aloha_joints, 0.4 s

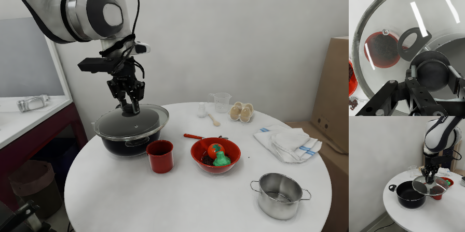R joints -7 19 14 -126 -9 143 13, 548 76 211, -2 0 -100, -3 100 0, 45. Camera 141 -357 456, 75 49 -44, 51 -86 -8
[-0.116, 0.329, 0.250, -2.197, -0.157, 2.500, 0.221, 0.51]

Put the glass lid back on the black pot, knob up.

[-0.026, 0.462, 0.252, -1.987, -0.186, 2.438, 0.314, 0.05]
